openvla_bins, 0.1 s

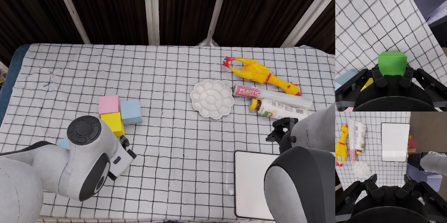R 242 110 518, -3 37 93, -7 93 -37, 85. L -178 162 768, -2 38 92, -65 70 -30, 65. Camera 831, 2 -37 -93

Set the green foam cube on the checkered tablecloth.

128 128 128 128 128 128 255 128 128 129 129 128 128 254
